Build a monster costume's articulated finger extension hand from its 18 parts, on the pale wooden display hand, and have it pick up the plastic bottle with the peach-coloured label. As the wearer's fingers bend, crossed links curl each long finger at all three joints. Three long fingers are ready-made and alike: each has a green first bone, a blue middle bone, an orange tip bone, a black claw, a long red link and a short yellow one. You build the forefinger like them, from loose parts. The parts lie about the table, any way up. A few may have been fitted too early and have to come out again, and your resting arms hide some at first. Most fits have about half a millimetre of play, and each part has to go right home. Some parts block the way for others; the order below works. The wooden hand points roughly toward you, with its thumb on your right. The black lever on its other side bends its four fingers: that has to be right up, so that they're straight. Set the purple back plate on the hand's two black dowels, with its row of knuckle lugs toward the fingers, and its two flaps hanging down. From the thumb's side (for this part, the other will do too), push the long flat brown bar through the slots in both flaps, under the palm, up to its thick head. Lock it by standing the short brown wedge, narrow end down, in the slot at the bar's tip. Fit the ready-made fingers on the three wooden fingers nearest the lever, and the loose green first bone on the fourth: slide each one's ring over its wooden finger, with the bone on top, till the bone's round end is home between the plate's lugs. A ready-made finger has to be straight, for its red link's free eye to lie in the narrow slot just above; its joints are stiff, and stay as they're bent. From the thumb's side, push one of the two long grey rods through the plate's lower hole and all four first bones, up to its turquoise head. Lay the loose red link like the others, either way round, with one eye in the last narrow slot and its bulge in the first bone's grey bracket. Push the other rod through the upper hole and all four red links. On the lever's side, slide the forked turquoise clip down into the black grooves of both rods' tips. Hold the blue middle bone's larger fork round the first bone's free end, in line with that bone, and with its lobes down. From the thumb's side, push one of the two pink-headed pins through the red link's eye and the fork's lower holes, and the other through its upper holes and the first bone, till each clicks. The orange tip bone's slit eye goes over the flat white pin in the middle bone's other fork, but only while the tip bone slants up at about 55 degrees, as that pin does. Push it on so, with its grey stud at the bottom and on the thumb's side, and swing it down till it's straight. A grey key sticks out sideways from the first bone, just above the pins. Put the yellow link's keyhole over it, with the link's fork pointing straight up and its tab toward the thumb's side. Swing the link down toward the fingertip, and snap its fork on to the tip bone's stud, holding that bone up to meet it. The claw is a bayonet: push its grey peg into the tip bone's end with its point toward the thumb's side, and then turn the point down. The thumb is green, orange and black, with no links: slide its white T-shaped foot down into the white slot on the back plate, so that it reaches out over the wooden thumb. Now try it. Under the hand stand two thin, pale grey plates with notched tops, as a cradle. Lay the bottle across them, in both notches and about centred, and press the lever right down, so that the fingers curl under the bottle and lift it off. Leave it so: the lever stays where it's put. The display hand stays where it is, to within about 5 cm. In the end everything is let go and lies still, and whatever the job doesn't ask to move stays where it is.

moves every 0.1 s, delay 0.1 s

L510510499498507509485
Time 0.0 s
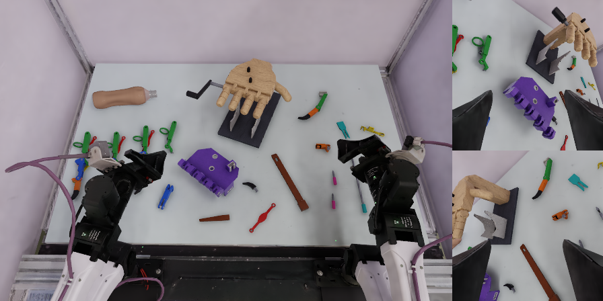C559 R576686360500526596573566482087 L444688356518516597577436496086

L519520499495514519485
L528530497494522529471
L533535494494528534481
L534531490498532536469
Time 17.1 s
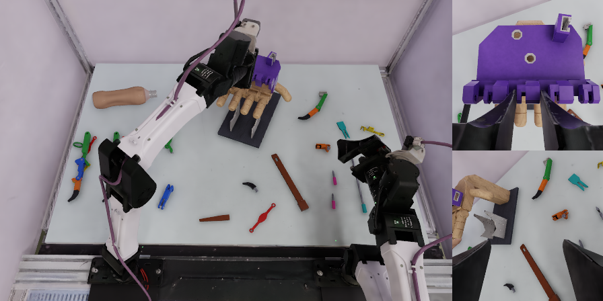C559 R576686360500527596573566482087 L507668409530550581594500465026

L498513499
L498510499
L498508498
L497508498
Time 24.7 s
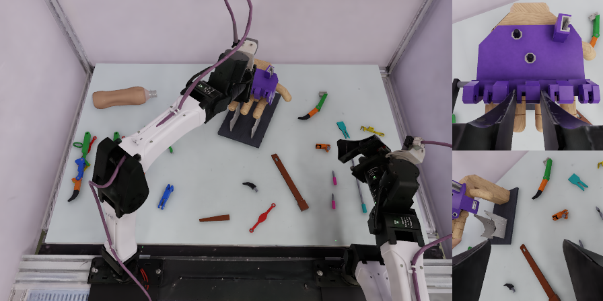C559 R576686360500527596573566482087 L506680408530549581594500465026

L499505500
L500505499
L500505499
L500505499
L499505500
L499505500
L499505500
L500505499
L500505499
L500504499
L499504500
L499504500
L500504499
L500504499
L500503499
L499502500
L500502500500500500514
L500502500500500500506
L500502499499500500505
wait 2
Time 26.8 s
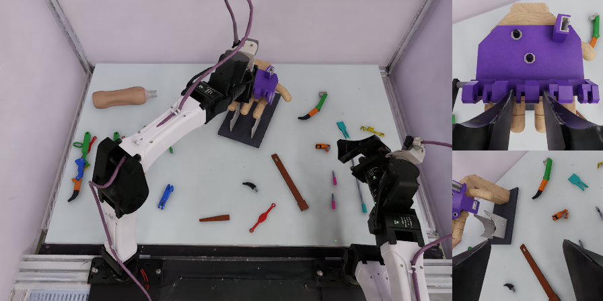C559 R576686360500527596573566482087 L507680408530549582594500465032

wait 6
R491511497496496496493 L496495489
R482522494492491493493 L491488478
R470540486487483486482 L486482469
R464556479482479480487 L483471466
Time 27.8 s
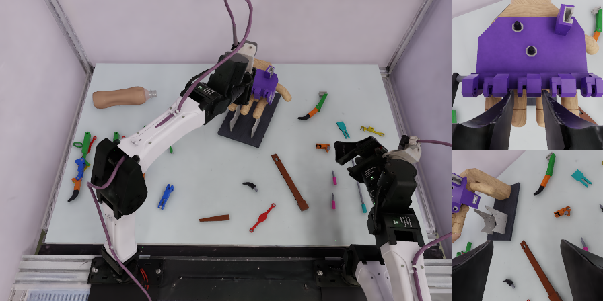C559 R572688360495529596576564485079 L504682405529553580594501465032

R464568470479475474478 L472460473504498497500
R467571464479473469486 L460459480505496497500
R477568459481472466480 L443465483504494498500
R484565457483472465488 L430472484503493499500
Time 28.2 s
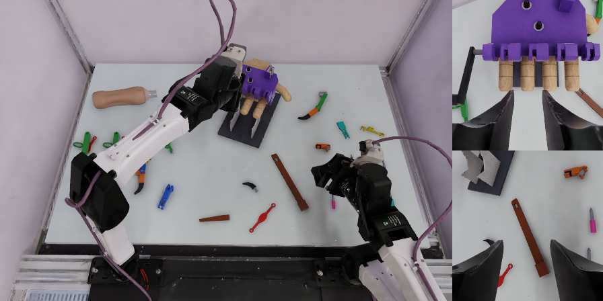C559 R557704352476548585589545500054 L496675396528554580594501466032

R493556459487474466492 L424477480502493499500
R499550462490475468500 L426478474502495499500
R505541468492479472500 L432482467502496500500
R508534472494482475500 L435486463502497500500
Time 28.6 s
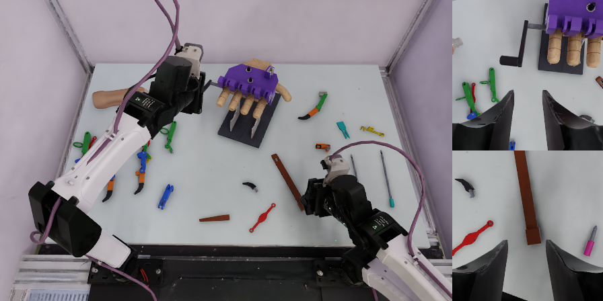C559 R550720340469565569595520524045 L470670389519554582597500477032

R510523482496489481500 L439494458501497501500
R510516489498494487500 L441500455500497501500
R511510495499499491500 L447505451500497501500
R510508497499500494500 L452509450500497501500
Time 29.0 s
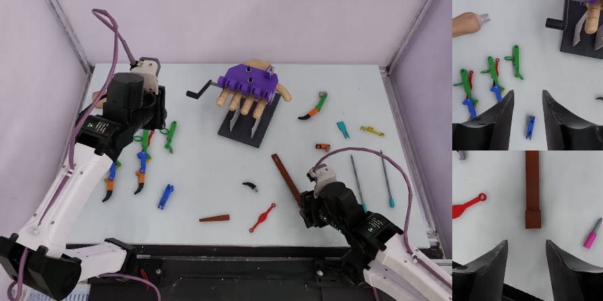C559 R550725335470572563593507536045 L449668375513555582599499485032

R508507497499500495500 L463512455500498501500
R507507497499500495500 L471513461500499501500
R506506498499501496500 L481512471500500501500
R505504498 L486512477
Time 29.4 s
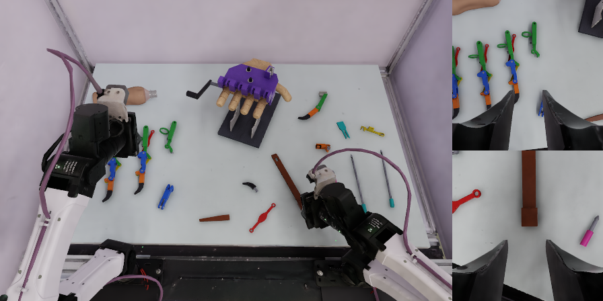C559 R551726335472573562593505536045 L435672360507556583600498492032

R502502499 L493507488
L498502497
L502498504502503501500
L503498507502502501500
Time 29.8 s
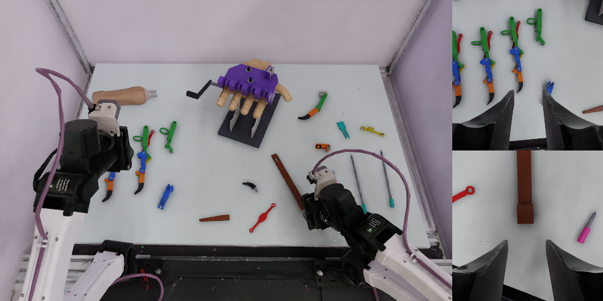C559 R552727334474574562593503536045 L431675354507557582600498493032

L502497507502502501500
L502497507502502501500
L502497507503502501500
L502496506503501501500
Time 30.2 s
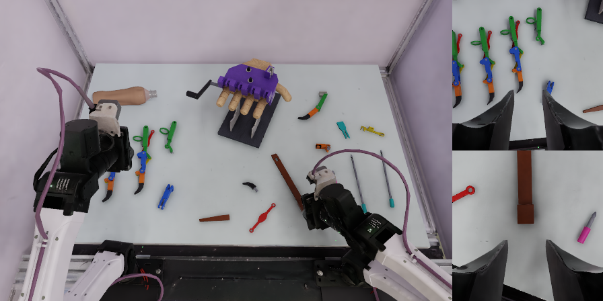C559 R552727334474574562593503536045 L431675354507558581600499492032

L502495506503501500500
L501495505503500500500
L500495503
L500497502
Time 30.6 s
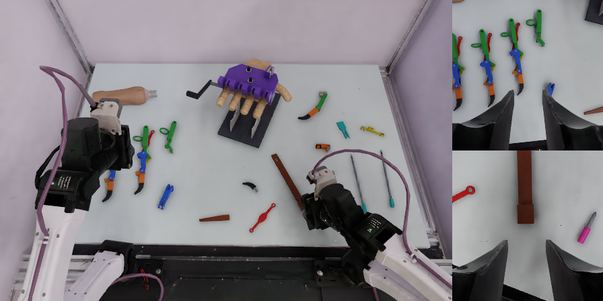C559 R552727334474574562593503536045 L432675355507557582600499492032

hold
hold
hold
hold
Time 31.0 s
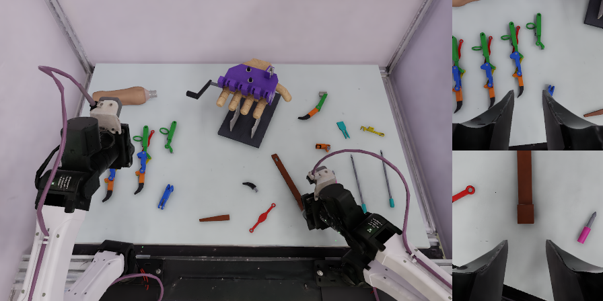C559 R552727334474574562593503536045 L432674356507556583600499492032

hold
R496507507501499501500
R494513513
R493513514
R491509516503499503500
R489502519506498505500
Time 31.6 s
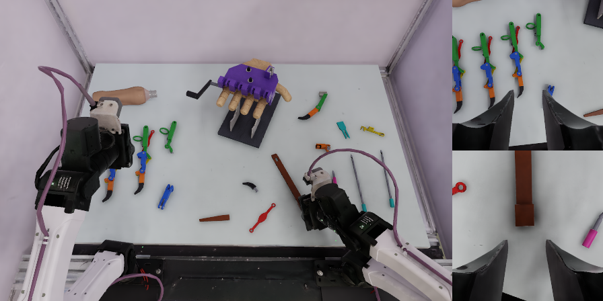C559 R552733335476577559593501536045 L432674356507555583600499492032

R489501519507498505500
R491499516506499504500
R491498514505499504500
R492498513504499503500
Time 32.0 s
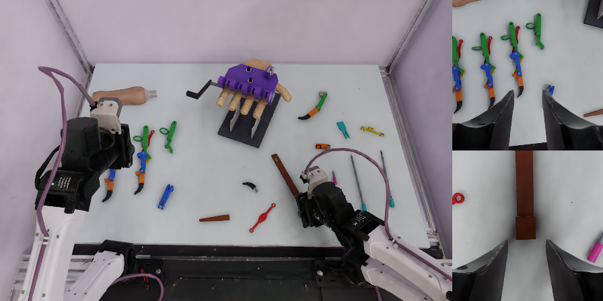C559 R551736338475575561593502536045 L432674355507556583600499492032

R494501512503499503500
R495500511504499503500
R496501509503499502500
R497504506502499502500
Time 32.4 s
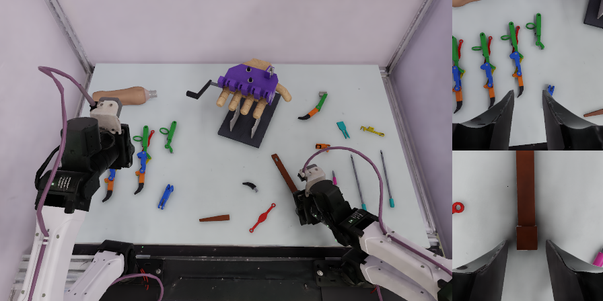C559 R549737341474574562593502536045 L432674355507556583600499492032

R498504504
R499504501
R502504499
R502505498
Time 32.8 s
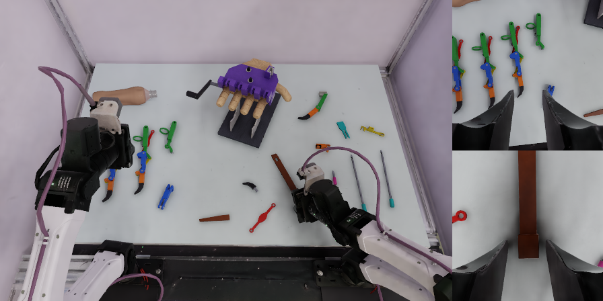C559 R548736343473572564593503536045 L432674355507556583600499492032

R502505497
R502505497
R503504497
R503505496
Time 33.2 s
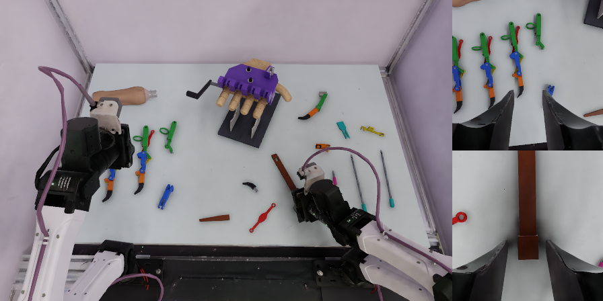C559 R548736343472571564593503536045 L432674355507556583600499492032

R503505496
R502505495
R503505495
R503505496498500498460
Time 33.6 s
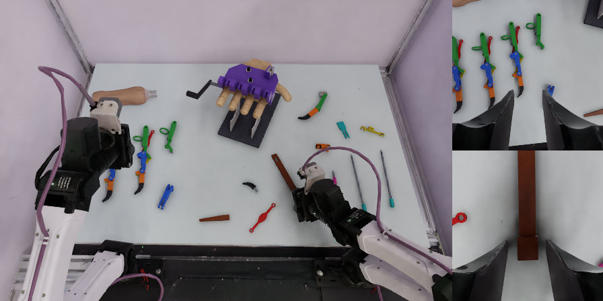C559 R548736343472571564593503537045 L432674355507556583600499492032

R503505496498500498460
R502504495498500499469
R502504495498500499477
R502504495497500499477
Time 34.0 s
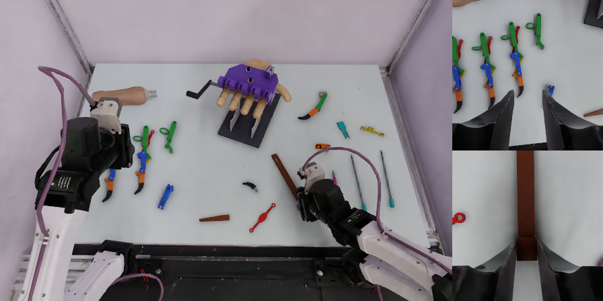C559 R548736343472571565593503537024 L432674355507556583600499492032

R502504495497500499477
R502504495
R502504495
R502504495
R502504495
R501504496
R501503496
R502503497
R502503497
R502492497
R501480496
R501472497
R499465501
R497468507503500501490
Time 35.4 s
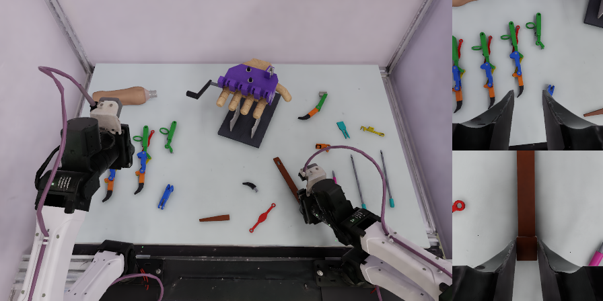C559 R550735340474576560593502537024 L432674355507556583600499492032

R494472511506500503490
R493475514508501504490
R492476516508501504490
R491476517508501504490
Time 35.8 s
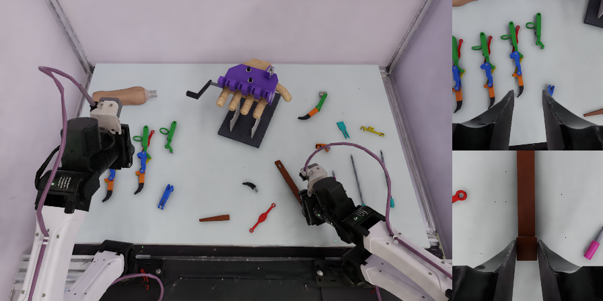C559 R551734338475578557593502538024 L432674355507556583600499492032

R491476517509501504490
R491477517509501505490
R492480516509501505490
R494485514508501504490
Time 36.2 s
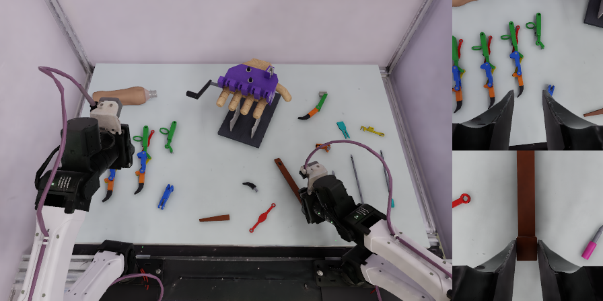C559 R550731339474577558593502538024 L432674355507556583600499492032

R495489511506501503490
R497493508504501502490
R499495506
R500498503
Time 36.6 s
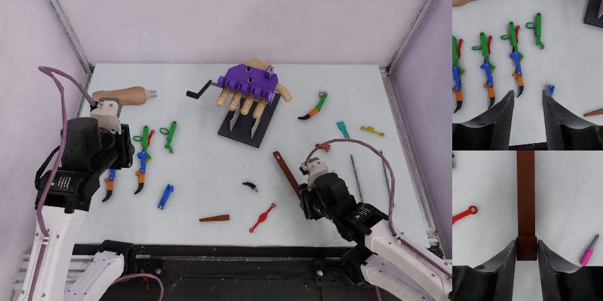C559 R549728341472573562593503538024 L432674355507556583600499492032

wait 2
R501502499
R501502499
R501502499
R500502499
R500502499
hold
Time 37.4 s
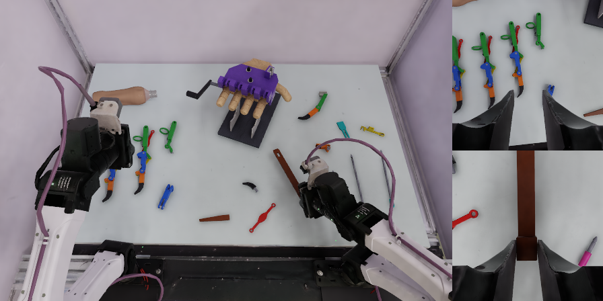C559 R549727342472573563593503537024 L432674355507556583600499492032

hold
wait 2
R508494501496492493490 L507501512503508506500
R517488504492485487490 L515502525505515512500
R524478506487476484490 L526504541510524520507
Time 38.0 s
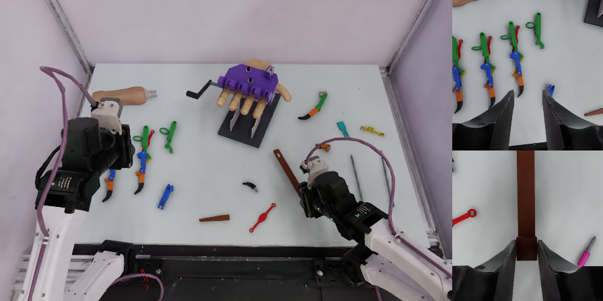C559 R550727343474574562593501538024 L433675356509556583599501489032

R526475502484468484490 L534501554515530525507
R525475496482461488490 L540502559519533529510
R522474491482457493490 L544496559524535529505
R517469497485457501490 L550492554528535529508
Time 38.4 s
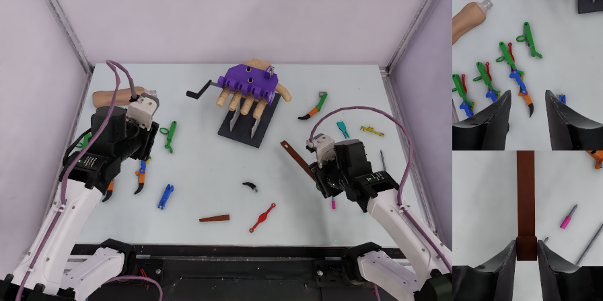C559 R561716351476583550584492553024 L443682368520556580589524461041

R511463504488457507490 L554488551531536528505
R506462516493461512490 L559490545532535527508
R501462525497465515490 L561491541533534527505
R497470533499470517490 L565492533535534526508
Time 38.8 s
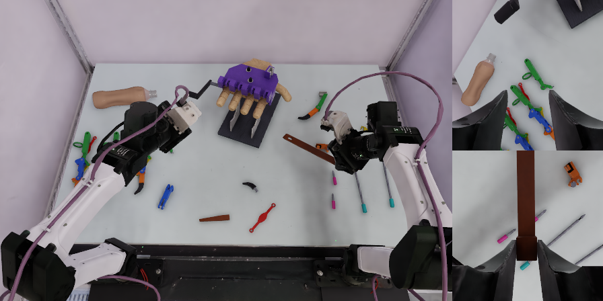C559 R570703361464586535565496576024 L459686380536548580559555441050

R495476539499475517490 L568490528536534525506
R493485542500480517490 L570491519538533523507
R493490542500483516490 L570490514539532522500
R493495534499486515490 L570490504540531521500
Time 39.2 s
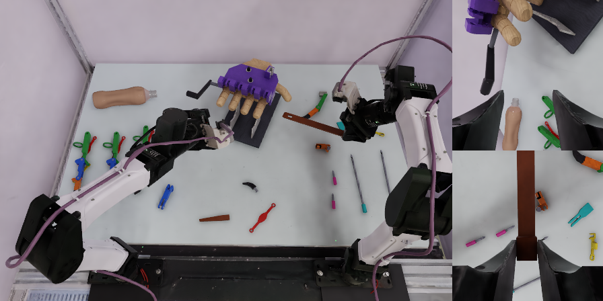C559 R575696380451582530550498587024 L479692386552539576520581445058

R493496528499489514490 L569488498541530519500
R492499519498491514490 L562486493539527516500
R491500512498492513490 L554485490537523512500
R491497507499495511490 L543483490532519508500
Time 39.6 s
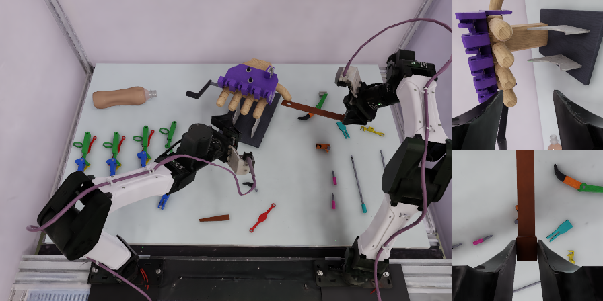C559 R577697392443578526541500591024 L498696384567531568487595470059

R492495502500497510490 L535483489528515506500
R492493499501499509490 L523481493520510502500
R492493499501499508490 L513482497514506500500
R492493498501499508490 L506484500509503498500
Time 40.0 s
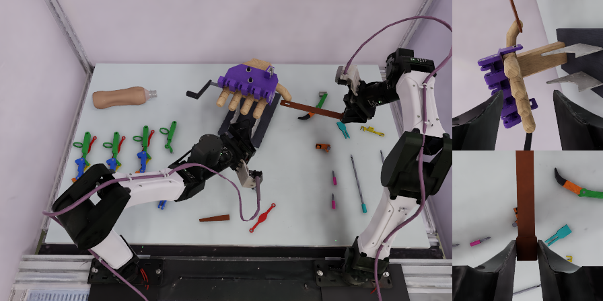C559 R577698394441577524539502592024 L508696380574523563476597494059

R492493498501499508490 L504488501506502497500
R492493498500499508490 L503491501504502497500
R492494498500499507490 L503493501503502497500
R493496498499499505490 L502495501502501498500
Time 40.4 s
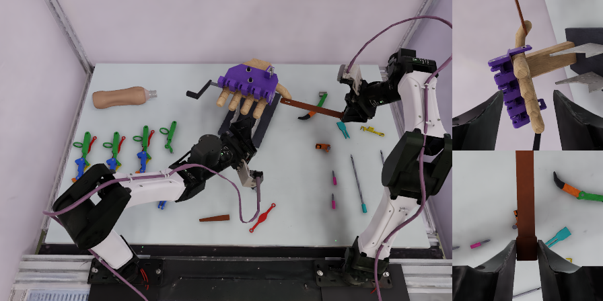C559 R576697394438575525539502592024 L509693380576519563476597499059

R494499497498499503490 L502497500
R496502496
R497503496
R498504496
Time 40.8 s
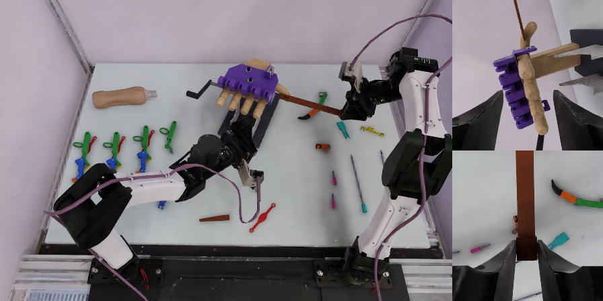C559 R575695395436572526539501592024 L509692380576517562478597501059

R499503496
R500502497
R501502498
R501502499
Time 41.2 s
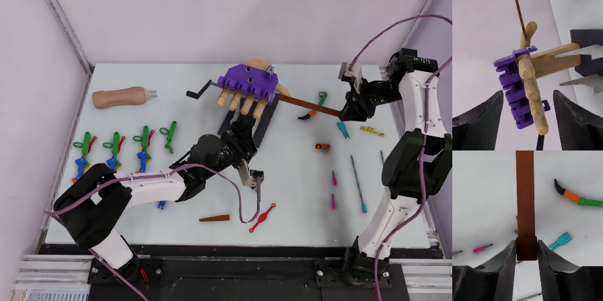C559 R575696394435572525539503592024 L509692380576517562478598501059

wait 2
R498501499
R496501497
R493501496
R491501495
R491501495
